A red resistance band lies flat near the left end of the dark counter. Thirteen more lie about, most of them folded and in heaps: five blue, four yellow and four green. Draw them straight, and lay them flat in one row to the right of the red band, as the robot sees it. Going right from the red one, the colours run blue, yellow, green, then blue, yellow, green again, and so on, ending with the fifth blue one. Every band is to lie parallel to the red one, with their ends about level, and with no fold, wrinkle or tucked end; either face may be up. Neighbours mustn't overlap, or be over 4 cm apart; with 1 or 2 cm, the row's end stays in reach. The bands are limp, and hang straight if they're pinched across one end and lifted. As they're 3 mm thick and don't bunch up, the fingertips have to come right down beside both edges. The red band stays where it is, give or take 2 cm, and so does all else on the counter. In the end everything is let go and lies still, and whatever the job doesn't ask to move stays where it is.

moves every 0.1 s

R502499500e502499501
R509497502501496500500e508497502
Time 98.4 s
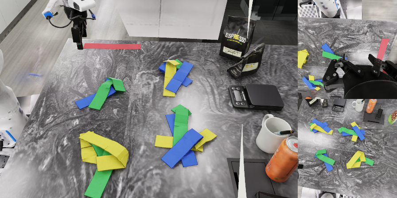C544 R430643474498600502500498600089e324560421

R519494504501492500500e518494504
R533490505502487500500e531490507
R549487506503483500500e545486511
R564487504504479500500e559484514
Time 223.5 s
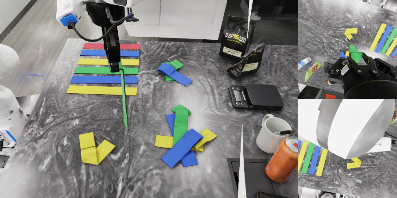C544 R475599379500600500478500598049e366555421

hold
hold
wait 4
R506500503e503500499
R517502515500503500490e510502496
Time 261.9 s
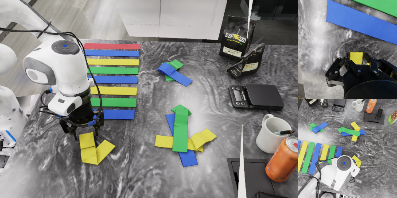C544 R444679382502600493597500526066e347555426

R500500499500499500460
R500499500500499500460
R500499500500499500460
R498500501500499500460
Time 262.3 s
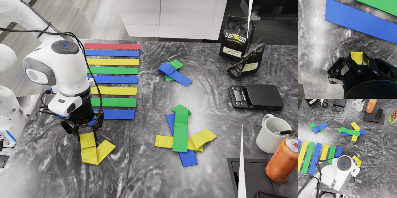C544 R445679382503600493597499526050e347555426

R497500501500499501460
R497500501500499501460
R497495501500499501460
R497490502
R497479503
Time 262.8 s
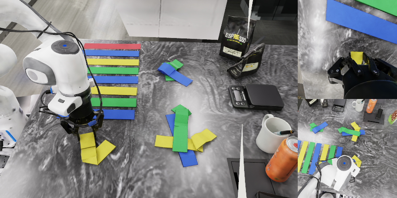C544 R444679382502600493597500526050e347555426

R497467504
R503449499
R508435494
R513424490500493499490
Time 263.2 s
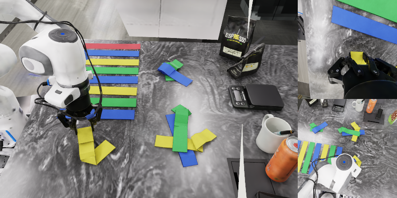C544 R444668381501600492596501527050e342556428

R515419487501486500490
R516417485501481501490
R517417484502479502490
R519418485502477502490
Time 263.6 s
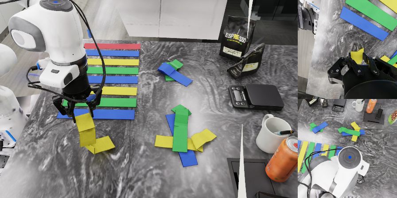C544 R447648377502600492592501540050e338556429

R521418485502477502490
R524422488502476503490
R528425490502476503490
R535432496502476503490
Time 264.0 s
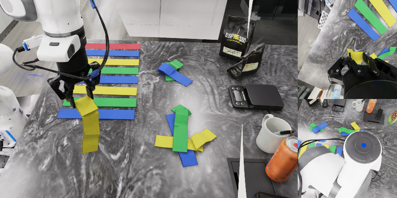C544 R452623372503600494578502562050e341556426

R540437501502476503490
R546445509503476504490
R550450516503476503490
R550458519504476503490
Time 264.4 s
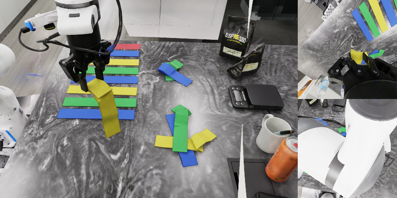C544 R462609373502600494562504579050e351555422

R547464520504476503490
R538471518504476502490
R531475516504476502490
R521481513504482501490
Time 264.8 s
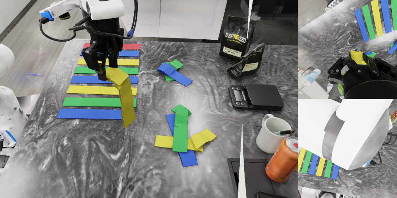C544 R471603375501600495545504589050e361555419

R514485511503489500490
R509488509503494500490
R506489510503496500490
R504489510503497500490
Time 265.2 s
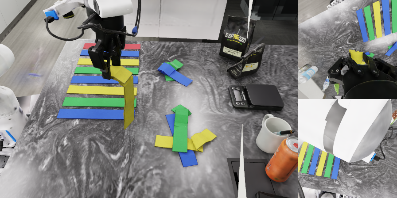C544 R474602376500600496537504593050e364555419

R504490510503498499490
R504491508
R503495505
R501498502
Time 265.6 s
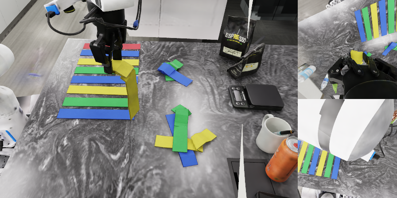C544 R475599378501600498536502593050e364555419

hold
hold
hold
hold
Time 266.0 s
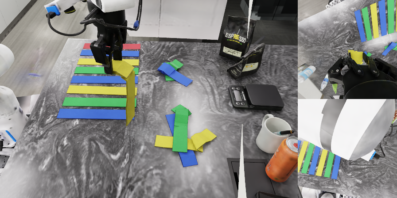C544 R475599378501600498536502593050e365555418

hold
hold
hold
hold
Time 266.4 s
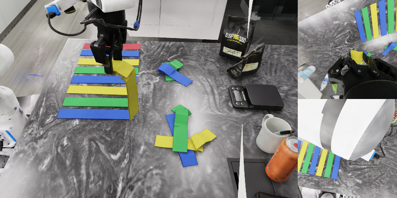C544 R475599378501600498536502593050e365555418

hold
hold
hold
hold
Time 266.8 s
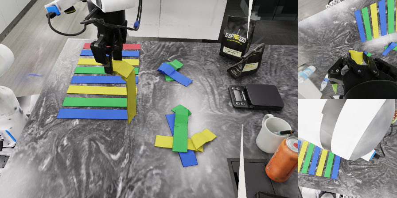C544 R475599378501600498536502593050e365555418

hold
hold
hold
hold
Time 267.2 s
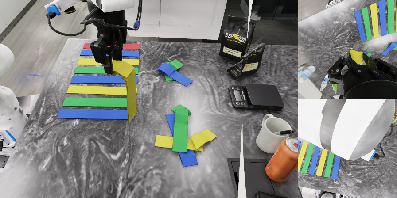C544 R475599378501600498536502593050e365555418

hold
hold
hold
hold
